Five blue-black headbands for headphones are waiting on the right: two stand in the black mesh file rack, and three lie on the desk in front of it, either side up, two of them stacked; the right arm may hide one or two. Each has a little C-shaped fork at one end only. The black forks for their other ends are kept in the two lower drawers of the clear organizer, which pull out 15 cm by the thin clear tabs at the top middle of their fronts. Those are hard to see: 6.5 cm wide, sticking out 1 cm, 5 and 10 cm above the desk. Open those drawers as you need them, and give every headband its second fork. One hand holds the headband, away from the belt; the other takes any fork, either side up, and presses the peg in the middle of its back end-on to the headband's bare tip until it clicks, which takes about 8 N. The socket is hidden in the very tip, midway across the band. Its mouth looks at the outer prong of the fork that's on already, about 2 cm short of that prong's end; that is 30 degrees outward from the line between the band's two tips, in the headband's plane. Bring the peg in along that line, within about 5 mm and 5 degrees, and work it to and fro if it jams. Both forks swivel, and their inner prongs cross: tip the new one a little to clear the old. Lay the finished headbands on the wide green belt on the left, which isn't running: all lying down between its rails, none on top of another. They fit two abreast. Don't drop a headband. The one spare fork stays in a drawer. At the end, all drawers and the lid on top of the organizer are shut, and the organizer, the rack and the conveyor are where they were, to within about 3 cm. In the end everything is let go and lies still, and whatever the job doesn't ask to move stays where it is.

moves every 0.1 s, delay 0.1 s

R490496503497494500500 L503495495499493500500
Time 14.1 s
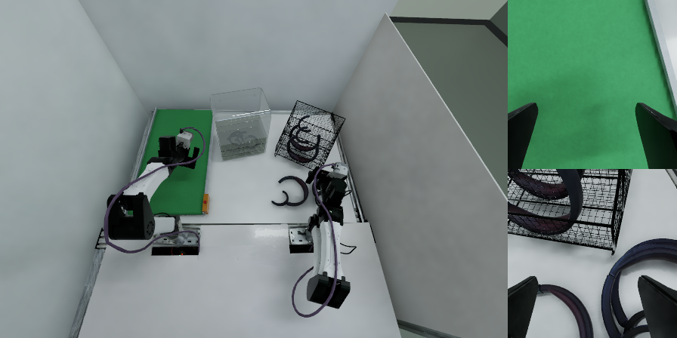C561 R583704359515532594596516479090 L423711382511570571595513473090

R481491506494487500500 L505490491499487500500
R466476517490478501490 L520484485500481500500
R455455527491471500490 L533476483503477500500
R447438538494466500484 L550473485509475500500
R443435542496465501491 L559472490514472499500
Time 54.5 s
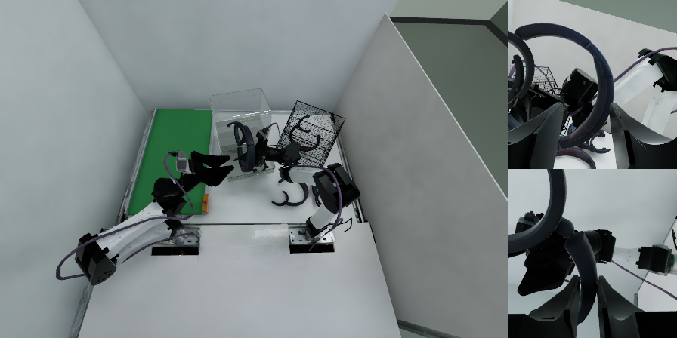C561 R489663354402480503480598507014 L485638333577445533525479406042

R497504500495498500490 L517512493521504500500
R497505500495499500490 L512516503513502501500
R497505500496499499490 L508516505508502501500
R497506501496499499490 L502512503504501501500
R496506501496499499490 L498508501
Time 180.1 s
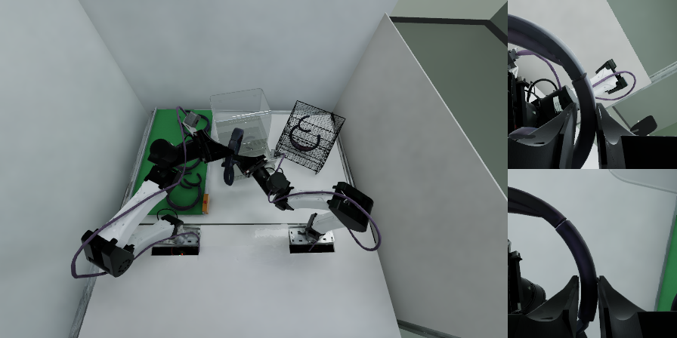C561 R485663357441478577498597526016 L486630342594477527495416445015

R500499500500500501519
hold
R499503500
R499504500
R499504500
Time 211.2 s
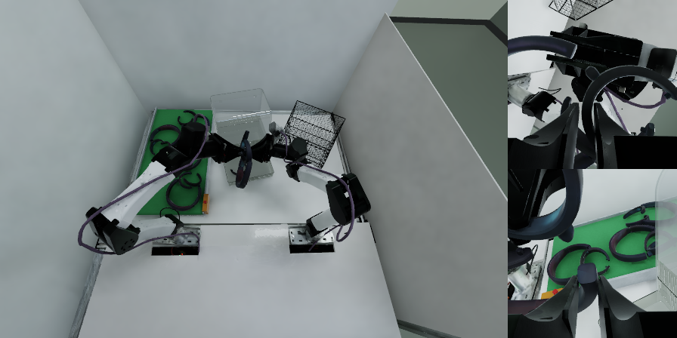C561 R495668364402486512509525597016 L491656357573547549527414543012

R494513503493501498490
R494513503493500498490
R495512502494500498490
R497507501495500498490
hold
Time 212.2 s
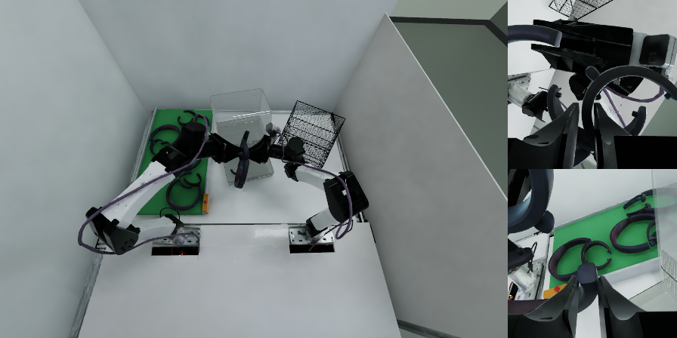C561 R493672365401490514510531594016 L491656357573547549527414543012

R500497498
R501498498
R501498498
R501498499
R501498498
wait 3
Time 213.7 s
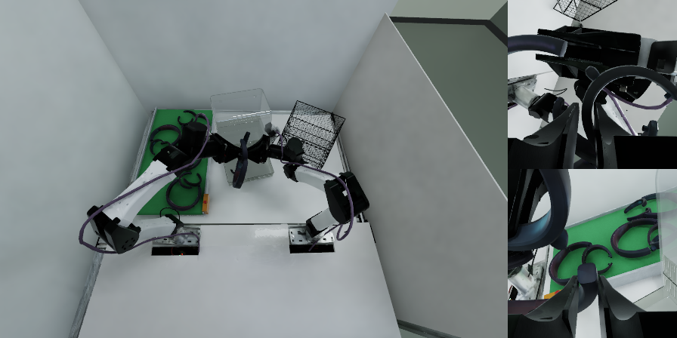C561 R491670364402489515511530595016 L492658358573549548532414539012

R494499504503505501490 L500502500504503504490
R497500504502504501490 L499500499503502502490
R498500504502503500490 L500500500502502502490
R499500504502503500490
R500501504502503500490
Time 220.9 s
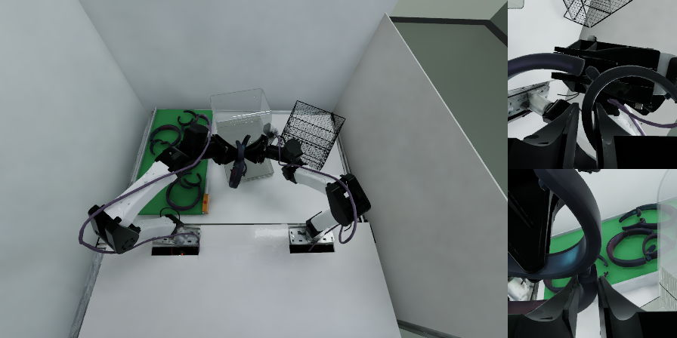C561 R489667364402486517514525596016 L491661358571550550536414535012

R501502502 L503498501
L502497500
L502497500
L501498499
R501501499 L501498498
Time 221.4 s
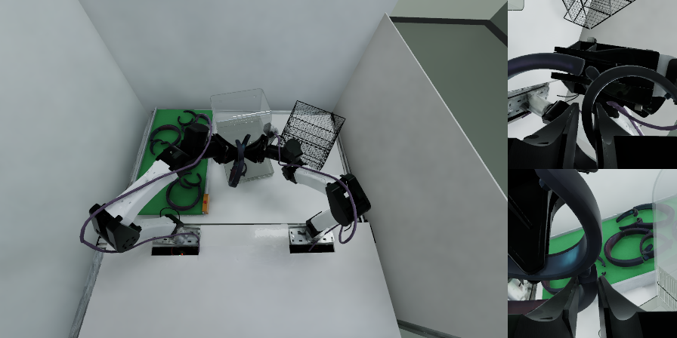C561 R489668365403487520516526595016 L491661359571550550536414536012

R500501498 L501497498
L501497498
L501497498
L500497499
L500497499
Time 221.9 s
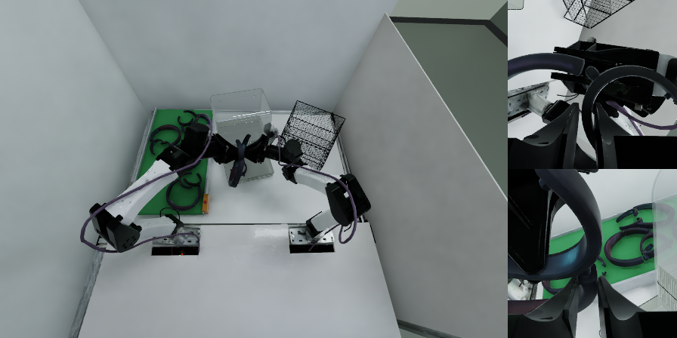C561 R489668364403486520516526595016 L491661359571550550536414536012

L500498499
L500498499
L500498499
L500498500
L500498499
L500498500
hold
L500499500
R500500499 L500500500
L500500500500500500518
L500501500500500500518
L500500501500500500516
L498505502
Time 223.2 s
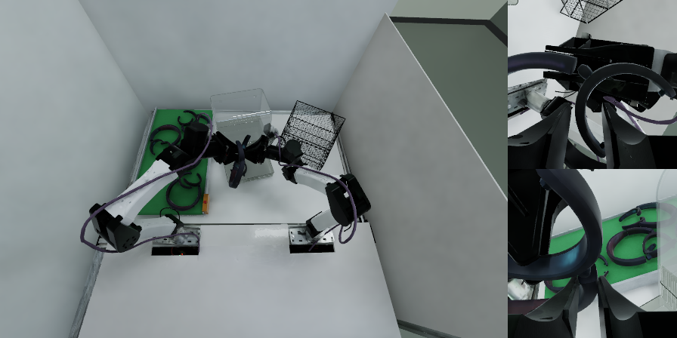C561 R489668363403487518514526596016 L492659358574548548535413534028

L496507503499497503500
R501499502 L496507503499497503500
L496507504499497503500
R499501502501502501490 L487505493497501503514
R498503501503502501490 L478503482494505503514
R496504500504502502490 L465504472484506499510
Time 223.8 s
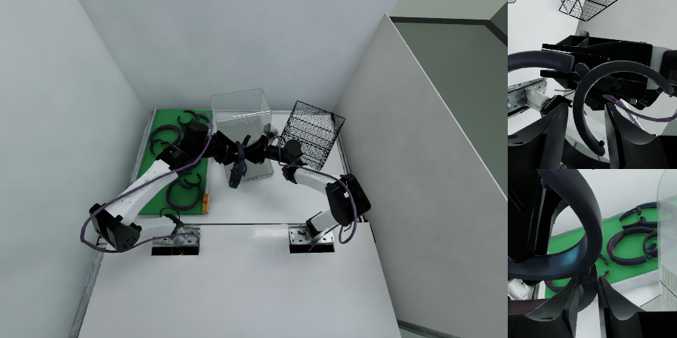C561 R489668363402487518514526595016 L492660358574549547536413534037

R495503500506502503490 L456503464475506495500
R495503501507502503490 L458514454470505492500
R495505502507502503490 L466527444469505491500
R495507503506502502490 L478543435469506491500
R495507503505502502490 L484554432468506492500
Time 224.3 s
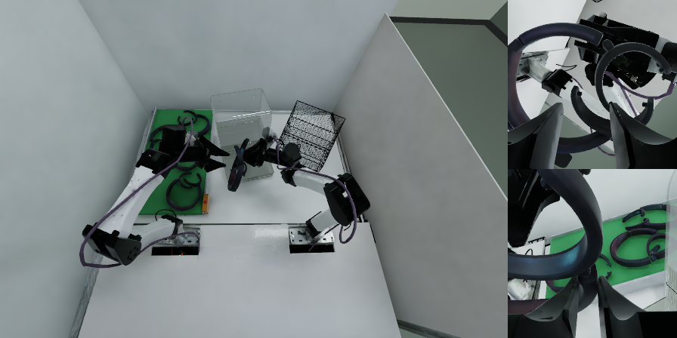C561 R488670361403485516512524596016 L475663346578552534530420552042

R496503503504502502490 L495552445467505492500
R498501503504502502490 L503547459466504492500
R499501505503502501490 L507534475472503495500
R499502505503502501490 L508523484478502497500
R499502506503502501490 L506513490485502498500
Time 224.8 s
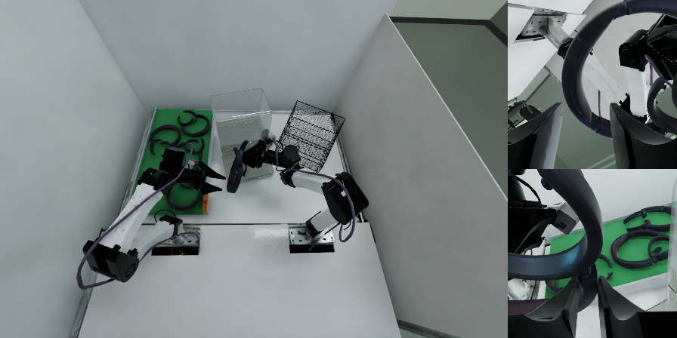C561 R487670360403484516512523597016 L474677333582554517529435570042

R499502506503502501490 L504510491489501498500
R499502506503502501490 L502509492490501498500
R499502505 L502509492491500499500
R500501504 L502509491491501499500
R500500502 L501509492491501499500
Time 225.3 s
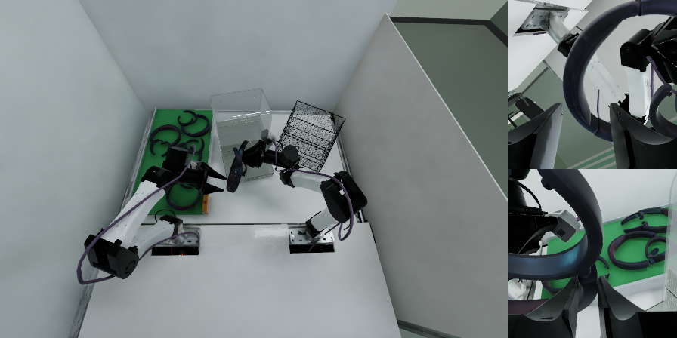C561 R487671361403483517513521597016 L476678333583554514529437573042

L501508493492501499500
L500505495494500499500
L500503496496500500500
L499502498
hold
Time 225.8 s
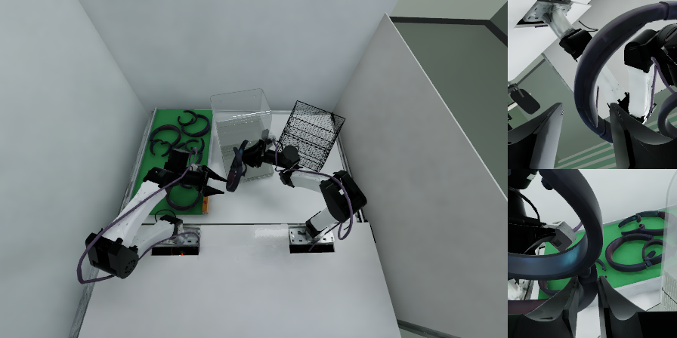C561 R487671361403482517513519597016 L476679331584554510528442576042

hold
hold
hold
hold
hold
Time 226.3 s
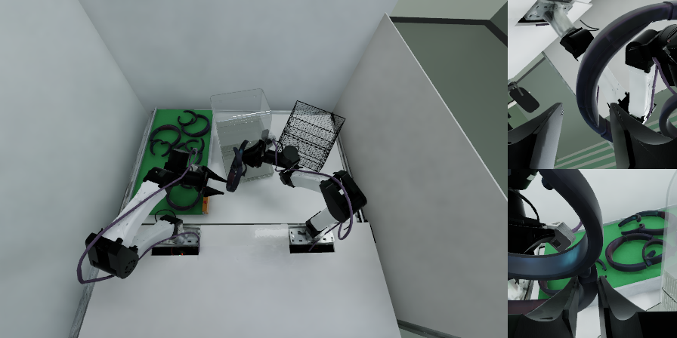C561 R487671361403482517513520597015 L476680331583554509528443577042

hold
L507501505502497500500
L514503509503494501500
L520507507503494501496
L523510507503493502500
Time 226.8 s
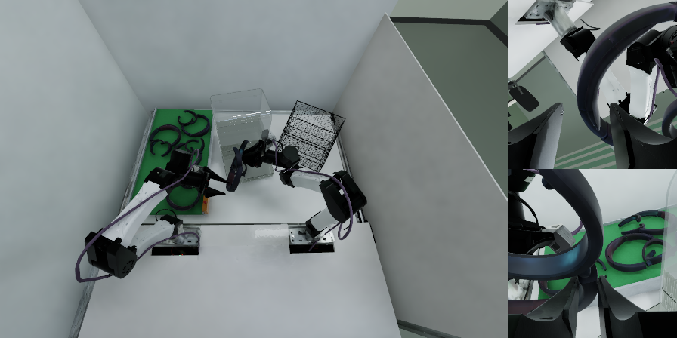C561 R487671361403482517513520597015 L479681329583555508529444577041

L518508506503495501495
L514504504503497501500
L508501507504496500500
L504500508504496500500
L502501508503496500500
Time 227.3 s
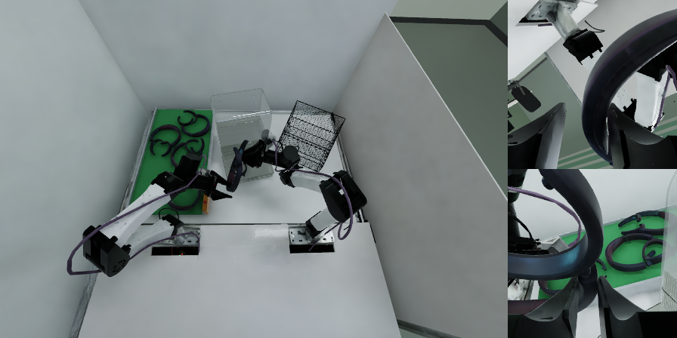C561 R487671361403482517513520597015 L484683328583556508530445578037

L501500508503496500500
L501500508503497500500
L501501508503497500500
L501500506503497500500
L500500505502498500500
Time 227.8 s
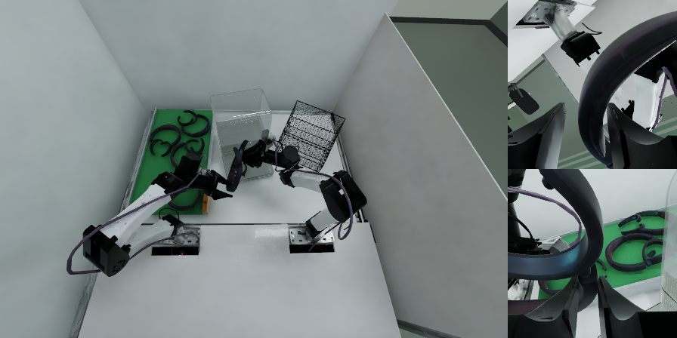C561 R487671361403482517513520597015 L484683329582556510529444577037

L500500503
hold
hold
hold
hold
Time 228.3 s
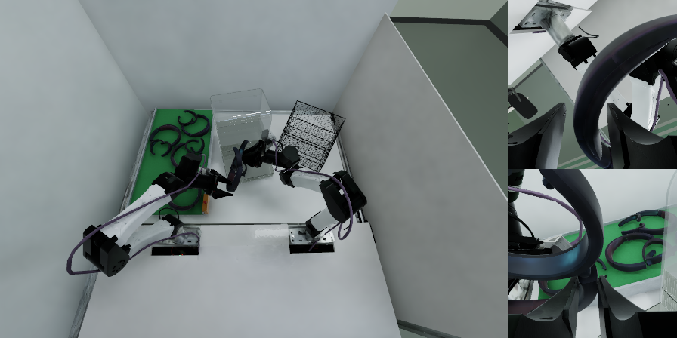C561 R487671361403482517514520597015 L484683330582555512528443577037

L500500499500500500464
L500500499500500500464
L500500499500500500478
L500500499500500500486
L500500499500500500486
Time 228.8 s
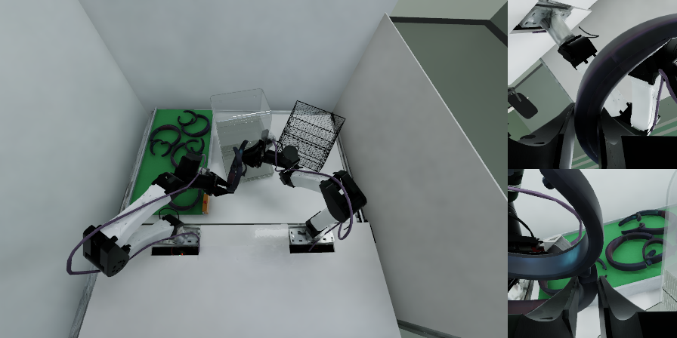C561 R487671361403482517513520597015 L484683330582555512528442577015

L500500499500500500486
R500499500500500500522
R501499500500500500522
R501499500500500500519
hold
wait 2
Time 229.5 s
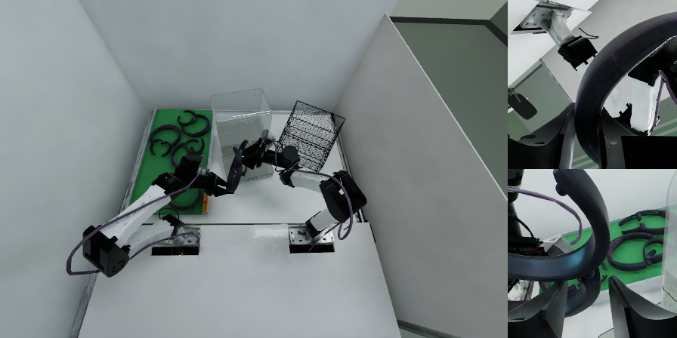C561 R487671361403482517513520597036 L484684330582556512527443577015

hold
R511501494500498500500
R521503487500495500500
R531511494497494496500 L493501498503504502490
R537511507496495494500 L486503497506508505490
R522492528497496491500 L480509501514514510490
R505479542496495489500 L478511507521519514490
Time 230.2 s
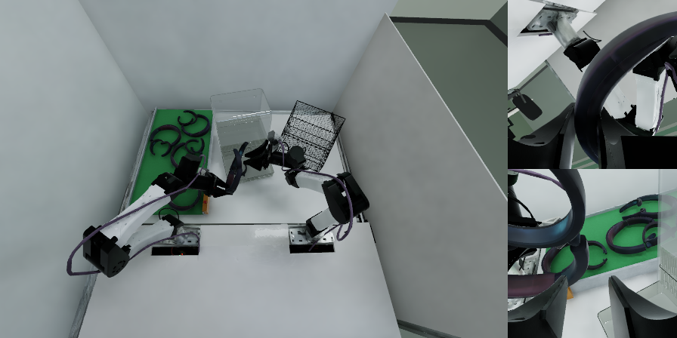C561 R497677363402489517514526596036 L481686329580559511533442574015

R493456556499497489500 L478511512526525515490
R493451565501500488500 L476511513529529516490
R504462570499506486494 L471513515529531517490
R511470573498510484494 L467513515529532517490
R520479574498514483493 L464511517529533516490
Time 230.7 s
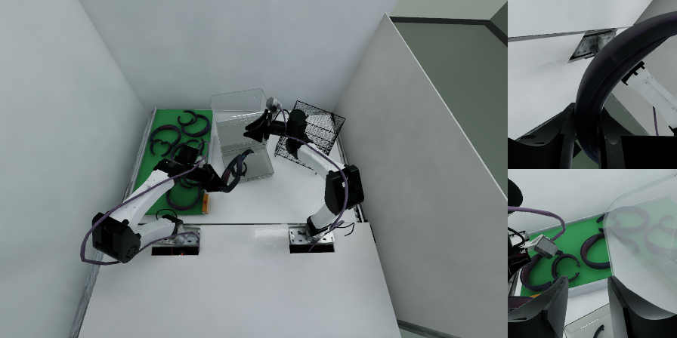C561 R495653388402498518518518597031 L474691336570571508561434543015

R526484574499517481500 L461512518528533516490
R531492573501519480500 L457511519526534515490
R534497572503521480500 L455510521525535515490
R524510561504517483500 L452508522524536515490
R513520551505514485500 L450508522523536514490
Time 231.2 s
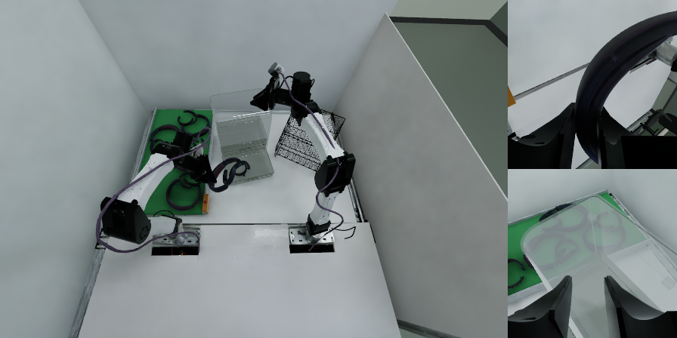C561 R503643417409513540541507591028 L460695346560579508580440497015

R503525530502507491500 L447508522522537514490
R497521514501503495500 L444508523521537514490
R497508504 L442508524520538513490
R498500501503499499500 L440508525519539513490
R498496500504499500500 L438508525517540513490
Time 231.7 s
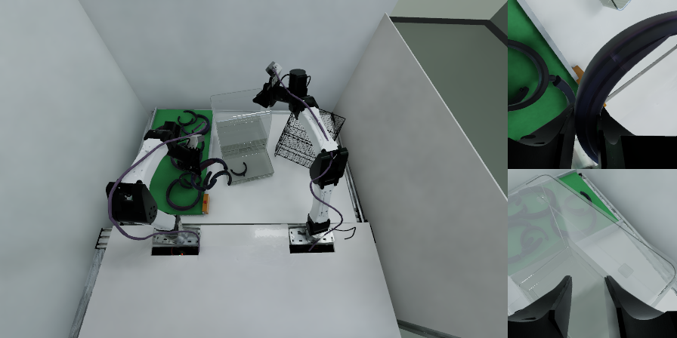C561 R504652424413521546548506588028 L440699358550586510578460453015

R497496500504499500500 L437509525516540513490
R497496500504499500500 L435510525515541512490
R497495500504499500500 L433512524513541511490
R497494500504499500500 L431515524512542511490
R498495500504499500500 L431518523511543510490
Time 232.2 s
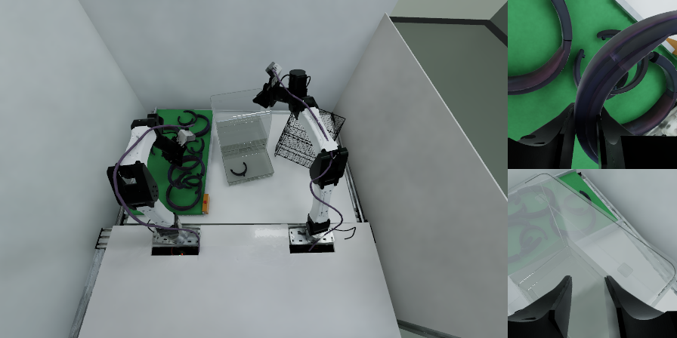C561 R504652425413521546547505588028 L416704372540591510555484418015

R498495500503499500500 L430523522510543510490
R499496500 L429526522509542509490
R499498499 L435532518506537507490
R500498499 L440537514504533506490
R500498499 L459539506502523503490
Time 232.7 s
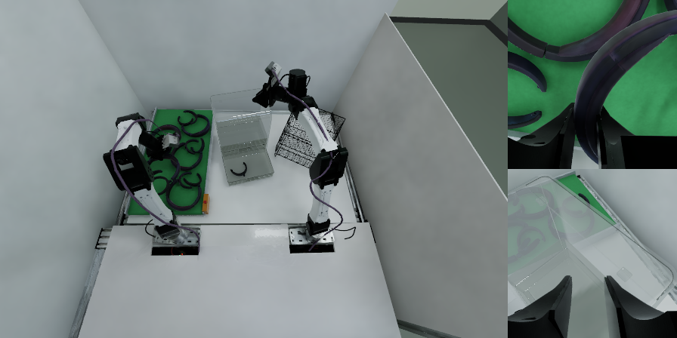C561 R504651425413520546547502588028 L390716383533594506518500402015

L474539502501516501490
L488532498500509500490
L498530493497504498490
L501524487495502498490
L502518486494501497490
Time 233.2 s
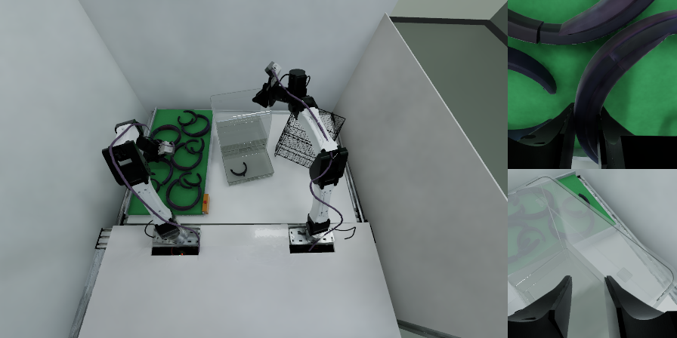C561 R504651425413520546547502588028 L385727386532595506506504400015

L501511486494501498490
L501507487494501498490
L501507486494500497490
L502507485494500497490
L502507485494501497490
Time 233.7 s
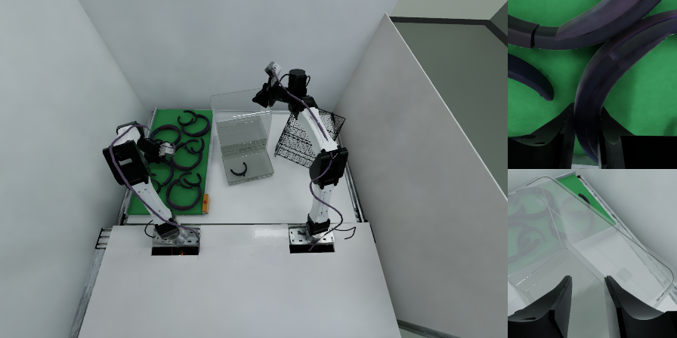C561 R504651425413520546547502588028 L385728386532595506506504400015

L502506486494500497490
L501504488495500498490
L501502490496500498490
L501499494
L501499497
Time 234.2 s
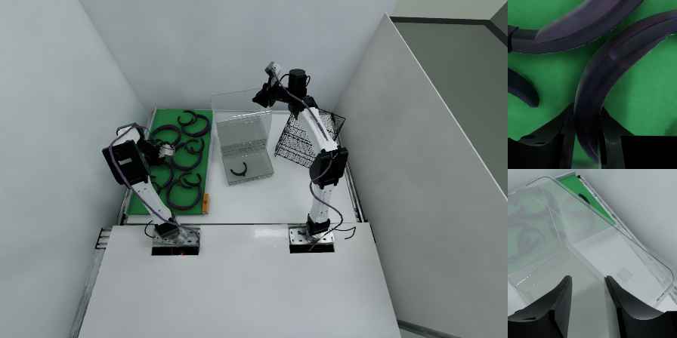C561 R504651425413520546547502588028 L385730382534594501506500400015

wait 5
L499499502
L499499502
L499499502
L499499502
L499499502
L500499502
L499499502
L499499502
L500499502
L500499502
L499499502501500501521
L499499502501500501521
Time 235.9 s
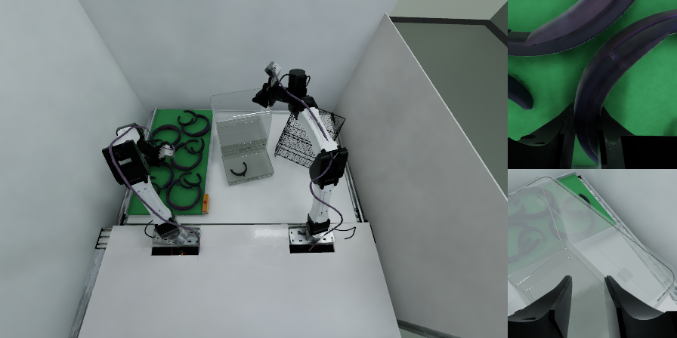C561 R503651425413520545547502588028 L385730382535594500505498400016

L500499502501500501518
hold
hold
hold
hold
L501486496498499500500
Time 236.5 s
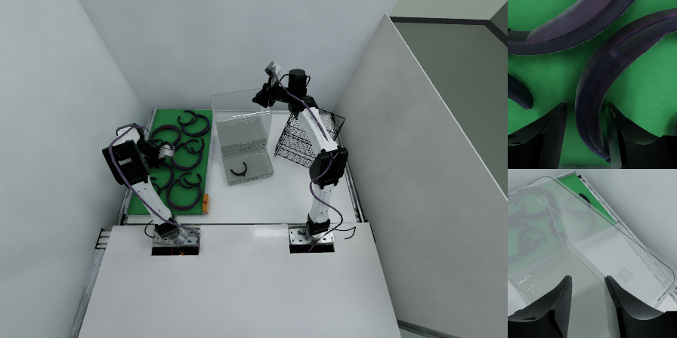C561 R503651424413520545547503588028 L385730382534594501505499400034

L502473491496498500500
L502457489494495502500
L503447487493492504500
L514442478491486511500
L527442471490481516500
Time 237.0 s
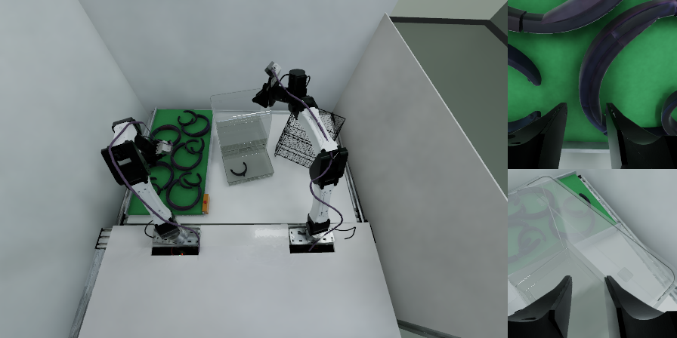C561 R503651424413520545547503588028 L383719382530595500511496401034

L545443465492476522507
L555446462495472525507
L556454458500469525510
L553460460506467525505
L550469462513465522508
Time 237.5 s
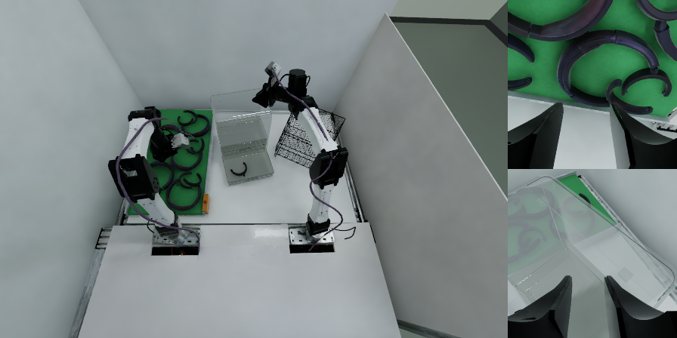C561 R503651424413520545547503588028 L406697372502600505533504406045

L547474468519465519505
L547480474524465513508
L547483482529465509505
L549490489532465502508
L552494493535466498506
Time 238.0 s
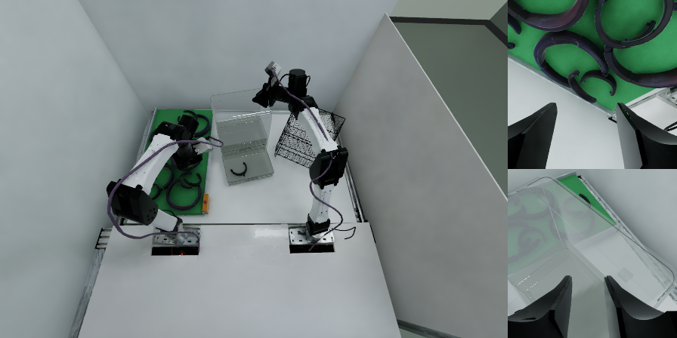C561 R503651424413520545547502588028 L429688361482595527555532423055

L556501498535466493509
L560505502536467490505
L564508504536467484508
L567511505537467481505
L571515506536467478509
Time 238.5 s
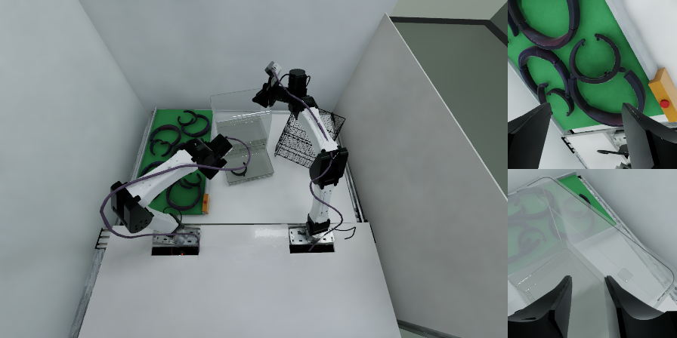C561 R503651424413520545547502588028 L454689356481582554577547456068

L574517507536468475505
L573523507536469473508
L573525506537470472505
L570531507538472471508
L569535507538474470505
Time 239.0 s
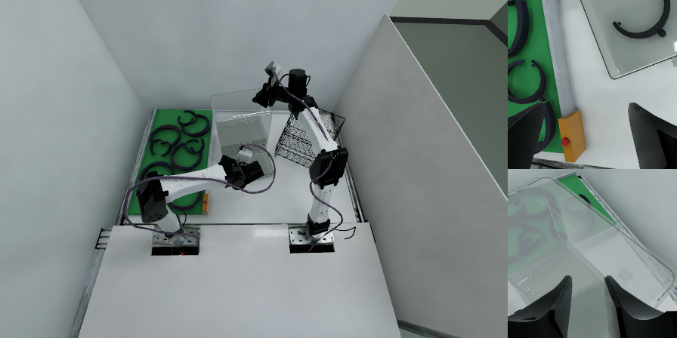C561 R503651424413520545547502588028 L482701353480565573593536494079

L564539508538477470507
L560541509539480471500
L548540509535485475506
L537539509531489480500
L521527508523493487500
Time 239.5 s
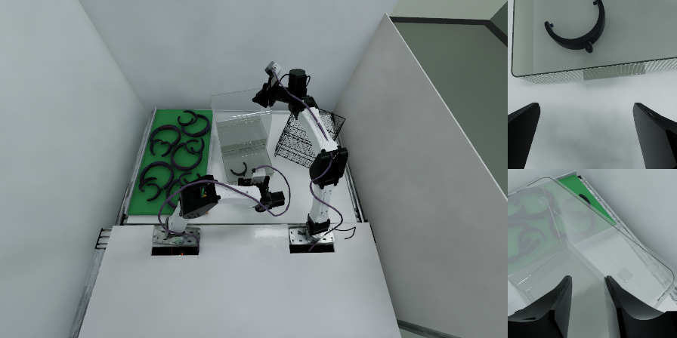C561 R503651424413520545547502588028 L502724351476543587597512521088

L513516508517496492500
L507503507513498495500
L505495506511500496500
L505493505509500497500
L504493505508501499500
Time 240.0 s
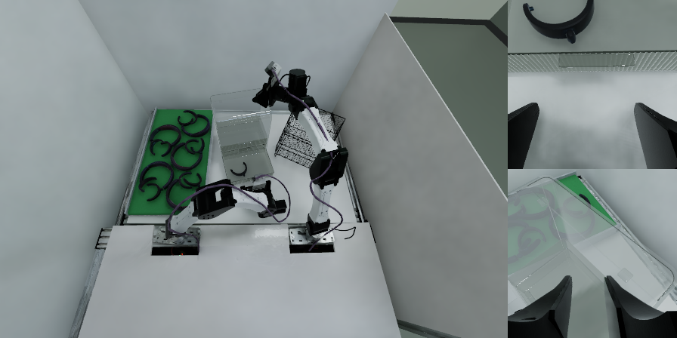C561 R503651424413520545547502588028 L504729352475537590597503526088

L503494504507501500500
L503494504507501500500
L503495503506501500500
L502497502504501500500
L501498502
